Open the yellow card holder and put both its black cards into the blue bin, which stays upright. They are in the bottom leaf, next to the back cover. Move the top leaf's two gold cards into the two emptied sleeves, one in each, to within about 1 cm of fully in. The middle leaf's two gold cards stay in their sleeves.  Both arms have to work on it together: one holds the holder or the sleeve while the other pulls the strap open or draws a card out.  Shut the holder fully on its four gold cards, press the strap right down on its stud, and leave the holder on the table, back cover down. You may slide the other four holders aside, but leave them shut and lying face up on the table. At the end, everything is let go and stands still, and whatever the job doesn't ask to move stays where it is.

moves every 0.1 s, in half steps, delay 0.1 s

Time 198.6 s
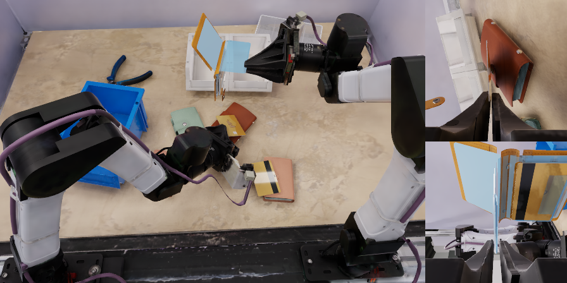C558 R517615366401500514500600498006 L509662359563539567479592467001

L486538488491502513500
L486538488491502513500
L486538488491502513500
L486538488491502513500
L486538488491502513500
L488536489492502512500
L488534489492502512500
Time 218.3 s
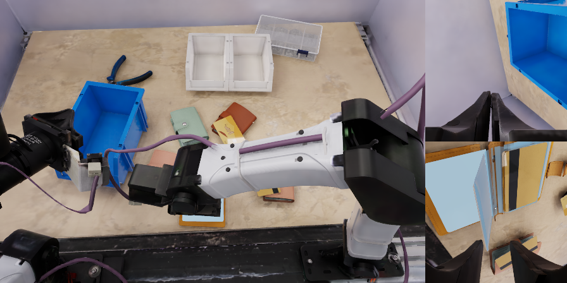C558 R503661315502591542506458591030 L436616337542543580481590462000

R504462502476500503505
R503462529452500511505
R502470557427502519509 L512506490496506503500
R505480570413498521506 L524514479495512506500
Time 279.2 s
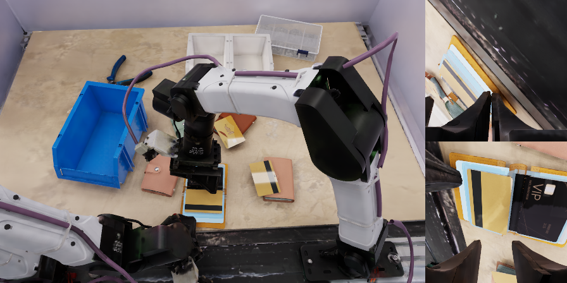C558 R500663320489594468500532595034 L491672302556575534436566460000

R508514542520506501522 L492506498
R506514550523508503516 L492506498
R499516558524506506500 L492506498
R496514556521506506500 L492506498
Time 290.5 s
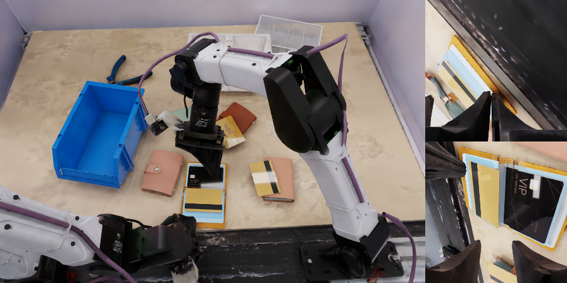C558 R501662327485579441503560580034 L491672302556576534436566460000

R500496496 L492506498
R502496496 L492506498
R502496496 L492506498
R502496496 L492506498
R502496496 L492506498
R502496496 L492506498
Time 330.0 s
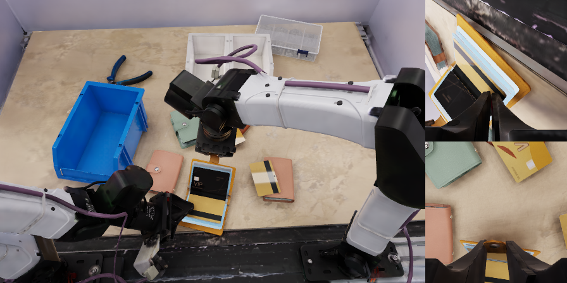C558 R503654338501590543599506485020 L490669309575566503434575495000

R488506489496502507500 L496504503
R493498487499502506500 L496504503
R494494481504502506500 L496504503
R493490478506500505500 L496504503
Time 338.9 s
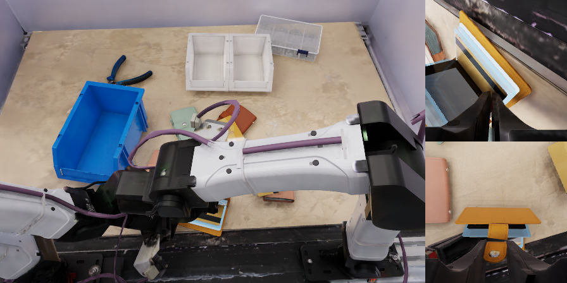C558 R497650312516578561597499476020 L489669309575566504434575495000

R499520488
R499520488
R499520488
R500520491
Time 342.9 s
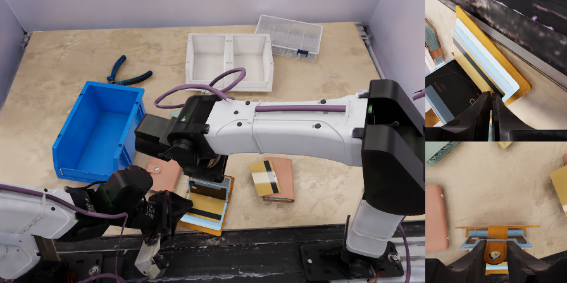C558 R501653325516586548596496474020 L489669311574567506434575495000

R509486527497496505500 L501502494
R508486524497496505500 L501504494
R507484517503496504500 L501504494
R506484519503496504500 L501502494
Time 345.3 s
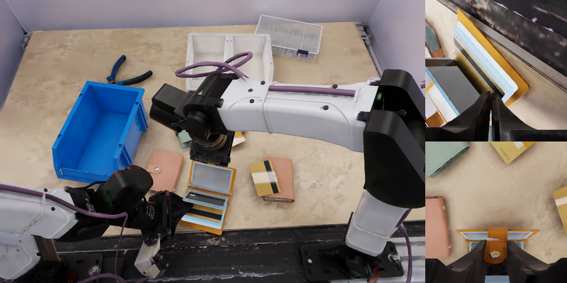C558 R502653332512590541597498476020 L489669310574566506434575495000

R501496503 L500504496
R501496503 L500504496
R499496502 L500504496
R499496502 L500504496
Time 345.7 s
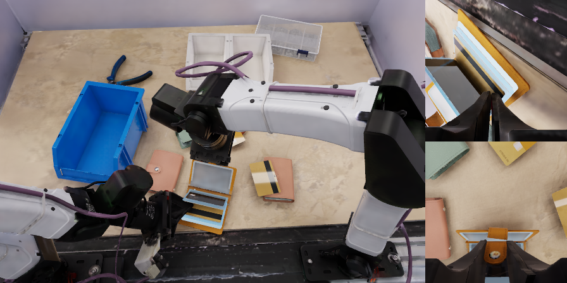C558 R502653332512590542597498476020 L489669310575566506434575495000

L498504495
L498504495
L500504496
L500504496
L500504496
R500508509497502501500 L500504496
R502520519495502502500 L500504496
R504530527492500503500 L500504496
R505540530489500503500 L498506495
R502550528487496504500 L496508494
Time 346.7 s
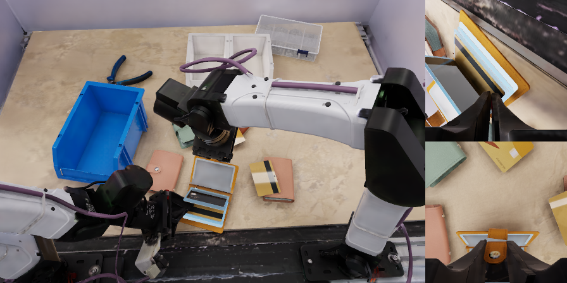C558 R504653335513590542597498474020 L490669311575566506434575495000

R498560526485496503500 L496508491
R495572522480494503500 L497508492
R494580521479494502500 L497508492
R493584519476494503500 L497508492
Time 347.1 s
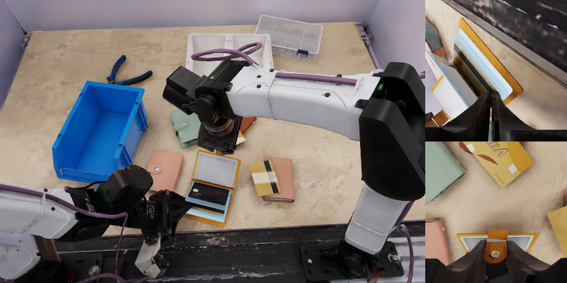C558 R506655340512591539596499473020 L489669311575566507434575495000

R491582513475494505500 L499506493
R491572504479494505500 L499504493
R489566499478494507500 L499504493
R488564496478494507500 L499504493
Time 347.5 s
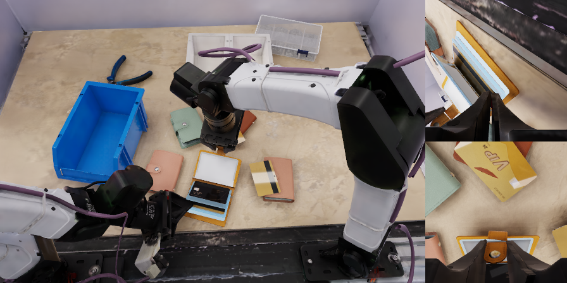C558 R507660344511593534596498473020 L489669311574566507434575495000

R488566496478494507500 L499504493
R488564494479496505500 L499504493
R488562494482496504500 L499504493
R487562491481496506500 L499504493
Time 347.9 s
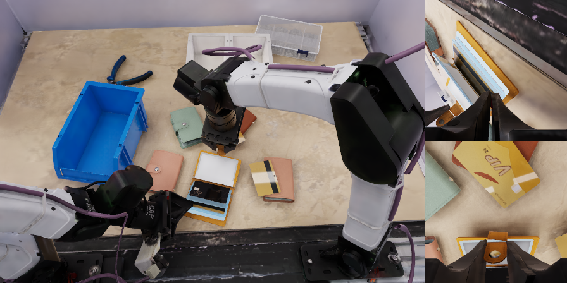C558 R507663345510595531596498473020 L489669311574567507434575495000

R488564492479494505500 L499504493
R488562492478494507500 L500504491
R488558489481494506500 L502502492
R487552486482496504500 L499504493
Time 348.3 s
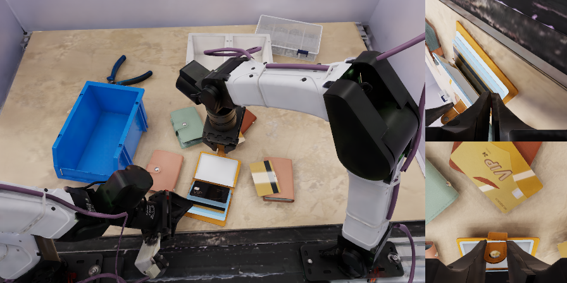C558 R507665346509595528596498473020 L489669311574567507434575495000

R485548486484496505500 L499504493
R485548486485496503500 L501502494
R485546486485496503500 L500504491
R486542484487496504500 L502504492
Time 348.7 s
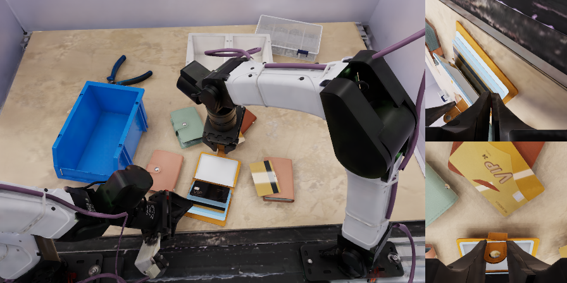C558 R507667347510596527596498474020 L489669311574567507434575495000

R486528479487496507500 L502504492
R487514478489496508500 L500504491
R488508476490496506500 L500504491
R489506477490498506500 L500504491
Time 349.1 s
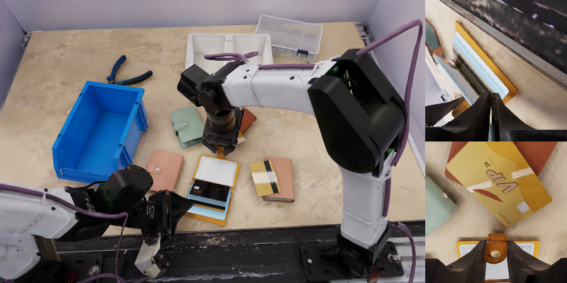C558 R507671348510596526597497474020 L489669311574567507434575495000

R493504478491498504500 L500504491
R495504479492498503500 L500502491
R495502479492498503500 L500504491
R495502479490498502500 L500504491
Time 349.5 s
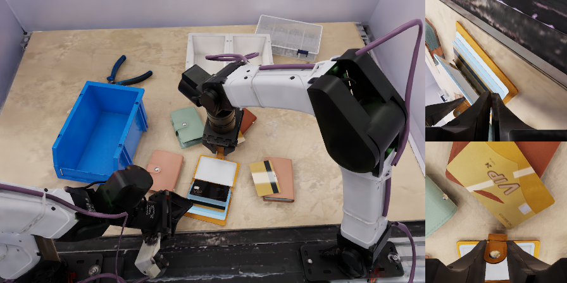C558 R507671348509596526597498474020 L489669311574567507434575495000

R495502479490498502500 L500504491
R496502482492498503514 L500504491
R496502487492498503500 L500504491
R499500493496500500510 L502502492
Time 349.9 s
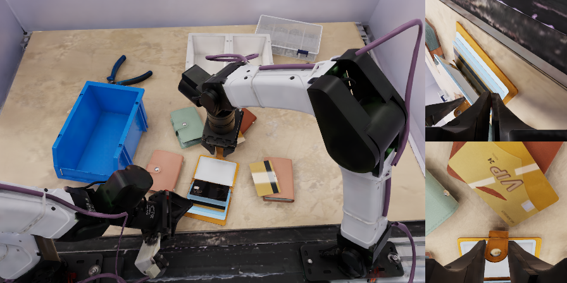C558 R505671346505597523597500475027 L489669311574567507434575495000

R512498511504502493500 L502502492
R520490522507504490505 L500504491
R524482523510504489506 L500504491
R527456523511504488506 L502502492
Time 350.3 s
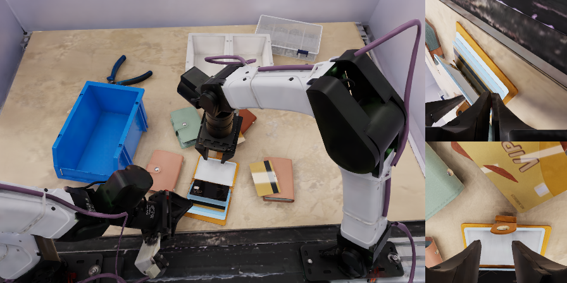C558 R503671342501599517597503477035 L489669311574567507434575495000

R528430521513504488500 L502502492
R527420514522482493500 L502504492
R527416509528462498500 L502502492
R530424498535438502500 L502502492
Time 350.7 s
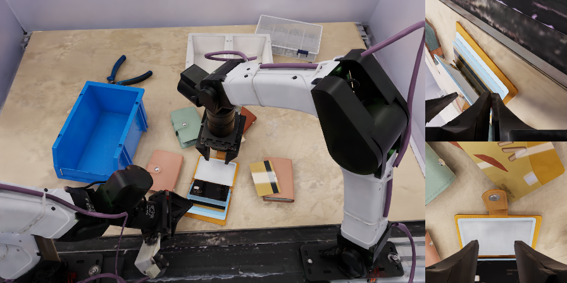C558 R505667340503599515598500479039 L489669311574567507434575495000

R534440490538424501500 L502502492
R531454491540416500500 L502502492
R526458498541412503500 L502502492
R520458501544412507500 L502502492
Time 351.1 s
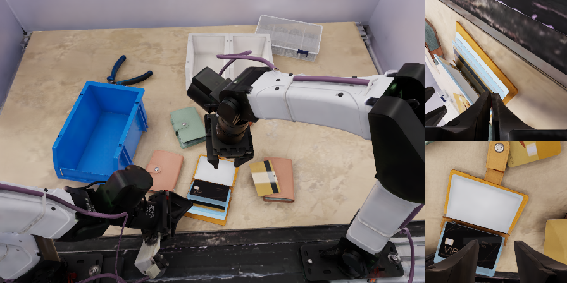C558 R510661332492597522599505514039 L489669311574567507434575495000

R514458503544410507500 L502502492
R507460499546412506500 L502502492
R499464497546412506500 L502502492
R488472485555418494500 L501502494
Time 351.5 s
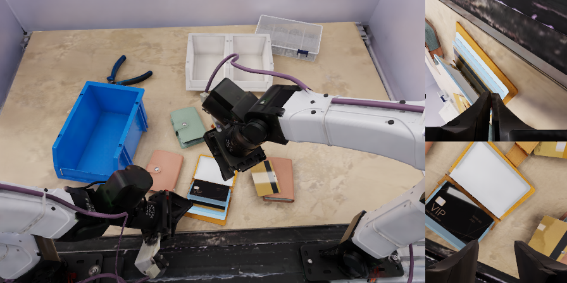C558 R512658326476594525583507555039 L489669311574567507434575495000

R479478476563424483500 L501502494
R464484470570430477500 L502502492
R464488475576440474500 L502502492
R464488486582448477500 L502502492
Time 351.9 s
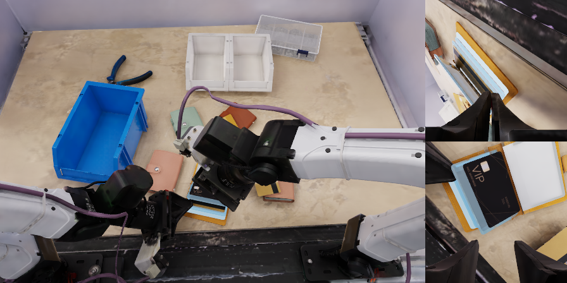C558 R508658313468591527549492587039 L489669311574567507434575495000

R463486490583450478500 L502502492
R472484515568472485500 L502502492
R486480540550492494500 L502502492
R494472560538508501500 L501502494
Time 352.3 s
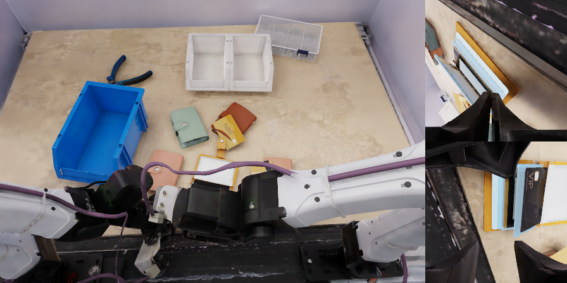C558 R503660302466586537518468593039 L489669311574567507434575495000

R497470559531512505500 L501502494
R498472553529512506500 L501502494
R495474549526512507500 L502502492
R497476546524510506500 L502502492
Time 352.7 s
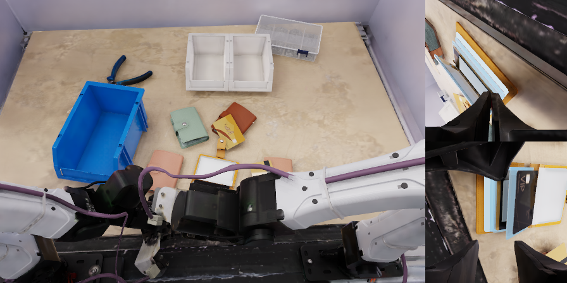C558 R503660305466584543517461590039 L489669311574567507434575495000

R500480536519508503500 L502502492
R502484526515506501500 L502502492
R503488517511506501500 L501502494
R502490510506504501500 L501502494
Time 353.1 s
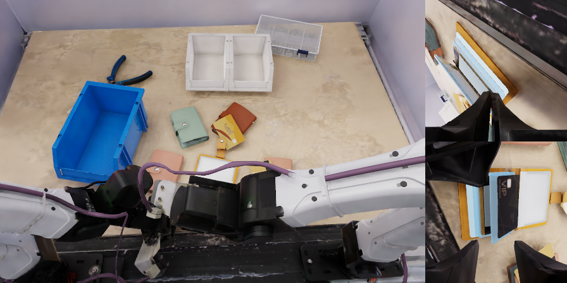C558 R503658309466580549520455587039 L489669311574567507434575495000

R500494504 L501502494
R500496500 L502502492
L502502492
R499498497 L502502492
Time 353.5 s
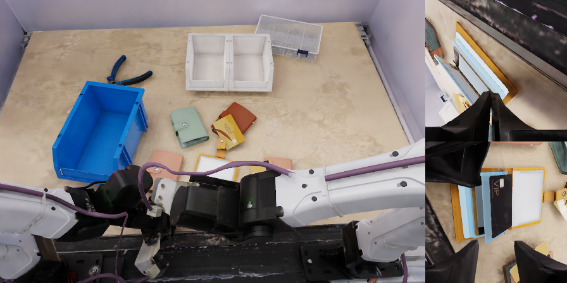C558 R503657310467579552521452585039 L489669311574567507434575495000

R499498497 L501502494
R499498497 L501502494
L501502494
L502502492
L502502492
L501502494
L501502494
L501502494
R501518503 L501502494
R503536508 L502502492
R503536508 L501502494
R504546509 L501502494
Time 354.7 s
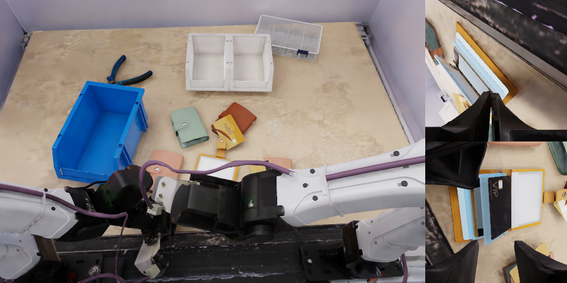C558 R503658311466578552523453585039 L489669311574567506434575495000

R500546509 L501502494
R501544507 L501502494
R503544511 L502502492
R503538513 L501502494
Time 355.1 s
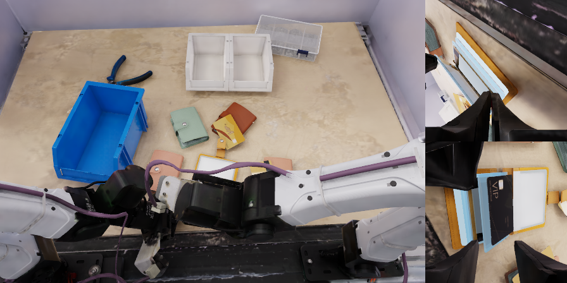C558 R503662313466578553524453585039 L489669311574567506434575495000

R502532510 L501502494
R503528511500496496500 L501502494
R504522509500496496500 L501502494
R507520508498496495500 L501502494
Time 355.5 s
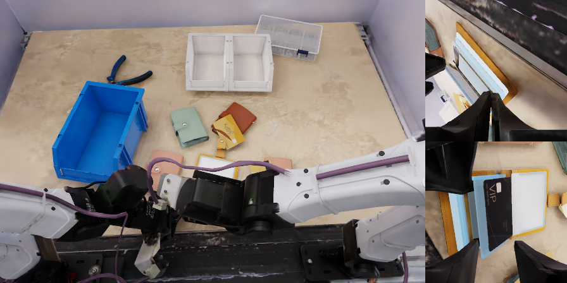C558 R503663314465578553524453585039 L489669311574567506434575495000

R510514512498496495500 L501502494
R510508512498496495500 L501502494
R508508506498496495500 L501502494
R505508503500496496500 L501502494
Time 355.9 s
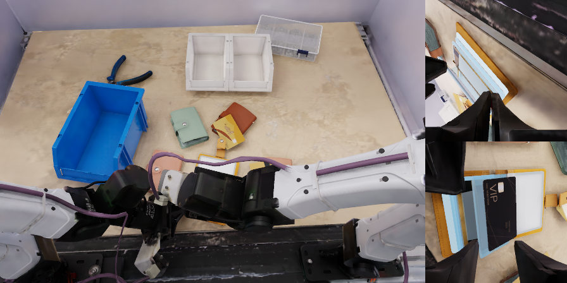C558 R504663316466578552524454585039 L489669311574567506434575495000

R504506497 L501502494
R504506497 L501502494
R504506497 L501502494
R504508497 L501502494
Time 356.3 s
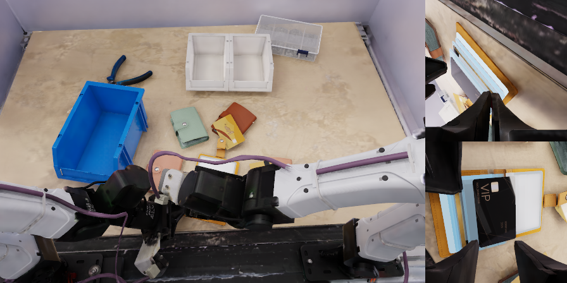C558 R504663317466578552524453585039 L489669311574567506434575495000

R504508497 L501502494
R504508497 L501504494
R504506497 L501502494
R501506498 L501502494
